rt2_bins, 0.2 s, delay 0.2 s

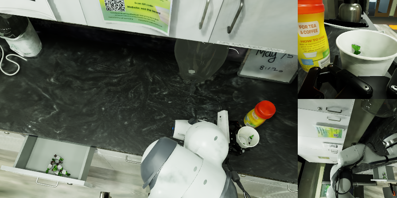R 439 -533 57, -7 -98 -21, -100 7 -1, 88. Camera 160 -94 1026, 44 0 -90, 1 -100 1

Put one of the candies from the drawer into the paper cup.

0 127 139 128 128 128 128 0
